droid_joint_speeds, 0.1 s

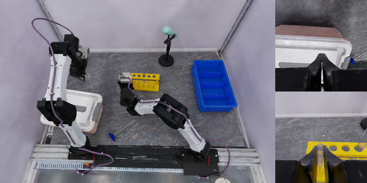R joints 58 131 80 60 59 -8, 418 90 152, 100 -1 7, -1 -100 -1, 10. L joints 1 105 119 -91 1 5, 335 311 247, 24 -1 -97, -7 -100 0, 0. Camera -154 -13 967, 50 4 -87, 3 -100 -4

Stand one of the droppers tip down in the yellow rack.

[0.00, 0.02, -0.01, 0.01, 0.00, 0.00, 1.00, 0.00, 0.00, 0.00, 0.00, 0.00, 0.00, 1.00]
